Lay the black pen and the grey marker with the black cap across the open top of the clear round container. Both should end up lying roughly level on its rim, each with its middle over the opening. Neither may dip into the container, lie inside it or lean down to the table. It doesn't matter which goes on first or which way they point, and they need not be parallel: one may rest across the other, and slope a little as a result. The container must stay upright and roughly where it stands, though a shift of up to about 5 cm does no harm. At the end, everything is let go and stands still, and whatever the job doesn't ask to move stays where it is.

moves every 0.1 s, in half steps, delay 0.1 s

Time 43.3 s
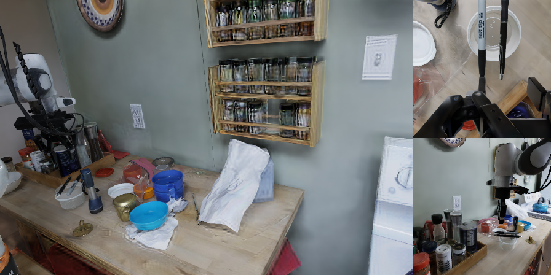C520 R370587471503600502401503487057e382460369

R491508502496498507526
R491508502496498507517
R493508505497498506508
R497506506
R499502506
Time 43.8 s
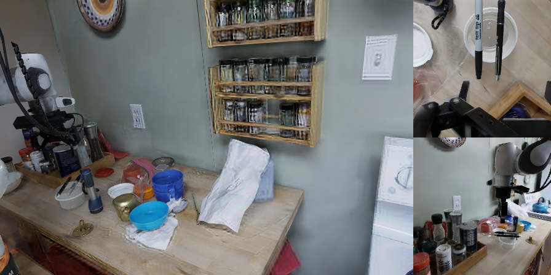C520 R369587470501600500401501486087e382460368

R500498508
R500496508
R503498507
R504498503
hold
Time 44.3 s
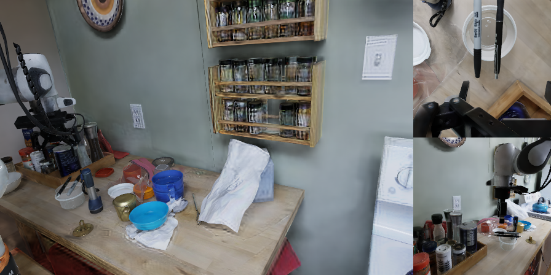C520 R369587471500600500401500486087e383461370

hold
hold
hold
hold
hold
